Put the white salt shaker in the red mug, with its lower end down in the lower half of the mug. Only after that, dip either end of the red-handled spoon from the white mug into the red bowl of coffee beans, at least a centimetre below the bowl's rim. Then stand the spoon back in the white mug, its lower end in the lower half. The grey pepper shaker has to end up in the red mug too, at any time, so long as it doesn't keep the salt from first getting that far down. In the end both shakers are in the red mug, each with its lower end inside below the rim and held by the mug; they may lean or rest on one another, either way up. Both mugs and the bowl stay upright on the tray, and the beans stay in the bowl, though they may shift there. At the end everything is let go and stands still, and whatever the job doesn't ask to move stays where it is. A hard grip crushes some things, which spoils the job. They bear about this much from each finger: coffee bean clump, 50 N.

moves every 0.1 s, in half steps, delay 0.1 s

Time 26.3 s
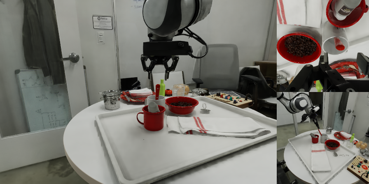C515 R519528403501591542400498505052e570415288

R499498484492496496500
R502496487494498495500
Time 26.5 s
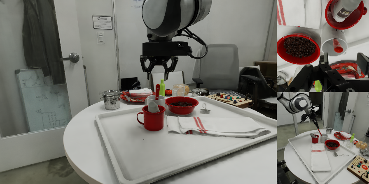C515 R518528402501591541400499505052e570415288

R501494491495498497500
R500494494
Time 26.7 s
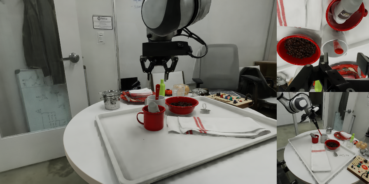C515 R519529401502592540400500504052e570415288

R501494496
R501496497
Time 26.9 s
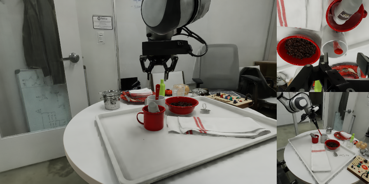C515 R518528401502592539400500504052e571415288

hold
hold
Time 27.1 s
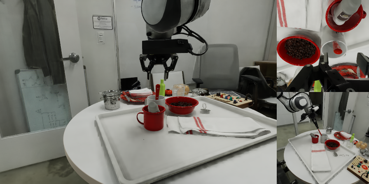C515 R518528401502592539400500503052e571414288

R503502501
R503504501
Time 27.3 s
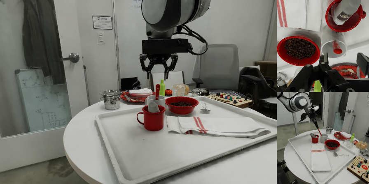C515 R518528401501592538400500504052e571414288

R503504501
R503502501
R503504501
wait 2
R501520510500498500500
R501538523497494499500
R499552530498492501500
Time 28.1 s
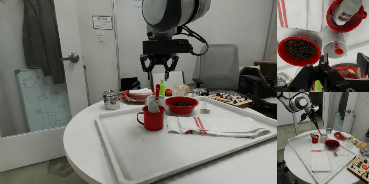C515 R519529401502593538400501503052e571414289

R495556539498492501500
R490548536501494502500
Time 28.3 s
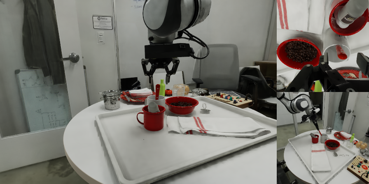C515 R520533402502593536400501502052e571415292

R487542531
R482526524505496503500
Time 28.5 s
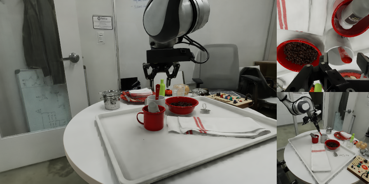C515 R521536404502594535400502501052e569417295

R481514519505498503500
R481506514505498503460
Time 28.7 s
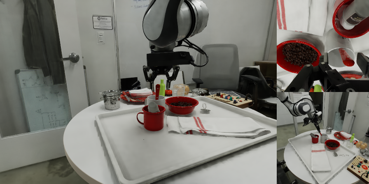C515 R521538405502594535400502500052e568418296

R483502512504498505460
R485502511504498505460
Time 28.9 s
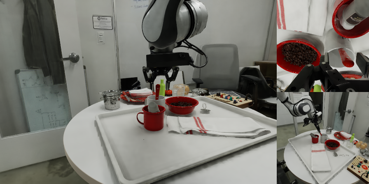C515 R521539405502594535400502500045e568418296

R485502511504498505460
R489502512503498503468
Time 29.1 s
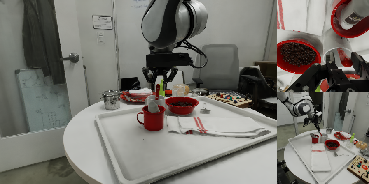C515 R520539405501593536400501500028e567418296

R492502509503500501476
R495502506502500499481
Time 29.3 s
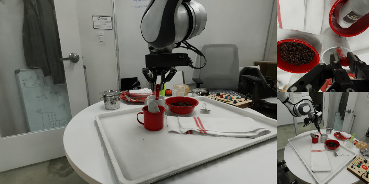C515 R519539406500593536400500500018e567419296

R497502503502500499481
R507490489497500497481
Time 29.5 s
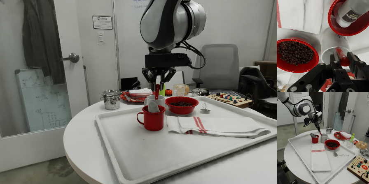C515 R519539406500593536400500499018e567419296

R517476474494500494490
R519440467490500495490
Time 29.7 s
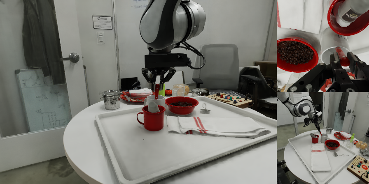C515 R519539406500593537400500499018e567419296

R521404460487500493490
R516370457482498495490e575432464
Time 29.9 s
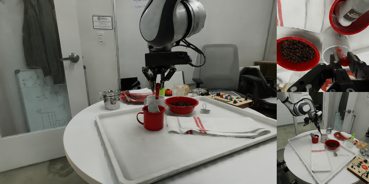C515 R520536406502593536400502499018e567418295

R514352458477500499490
R533360471475500499490
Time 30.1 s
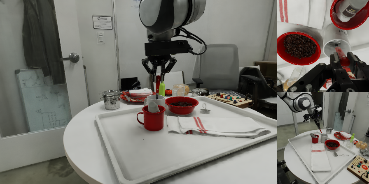C515 R519527405502594534400503498018e571415292

R557374487473498500490
R583426504479498500490
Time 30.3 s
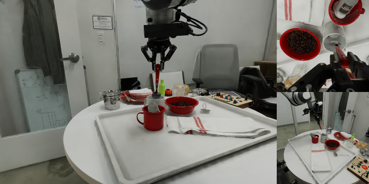C515 R520516405502595530400503498018e576411292

R596470512485498500490
R596504512489500499490e541478512
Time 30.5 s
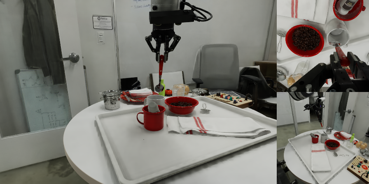C515 R524509407500596527400501497018e581408293

R597528510491500497490e526488511
R593538511493500498490
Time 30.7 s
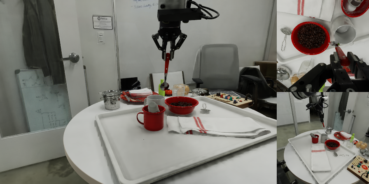C515 R531509410501597525400501497018e583407295

R586540513
R580552515
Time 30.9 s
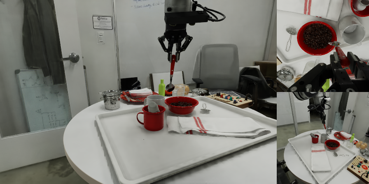C515 R537511412501597525400502497018e584407296

R569560512499500503490
R557564510
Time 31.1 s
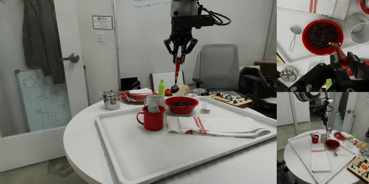C515 R543514415501597525400502497018e584407297

R540552500
R528548496
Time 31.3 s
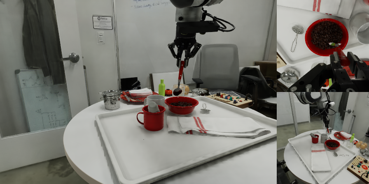C515 R547518417500597525400501497018e584408299

R519544492
R516542491
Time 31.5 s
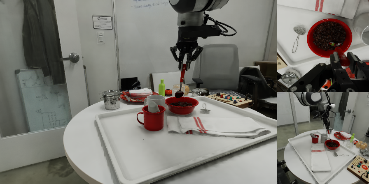C515 R548521417500597525400501497018e583408300

R516538491
R516534491
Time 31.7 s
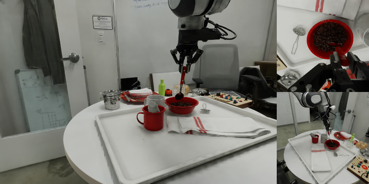C515 R549524417500597525400501497018e581409301

R516528491
R514526490
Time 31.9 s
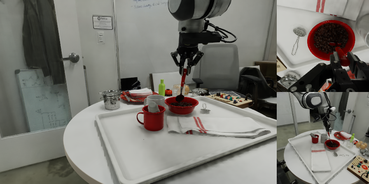C515 R550526418500597525400501497018e581410302

R514524490e492504500
R514524490
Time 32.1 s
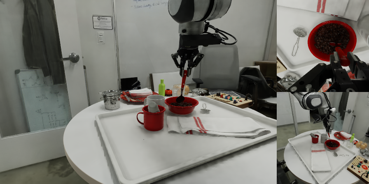C515 R550528418500597525400501497018e580411302

R511518488
R511514488
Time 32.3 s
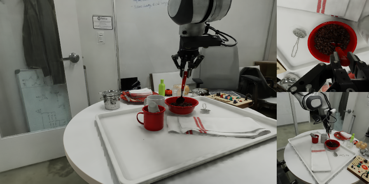C515 R551529418500597525400501497018e579411302

R509508487
R507506487
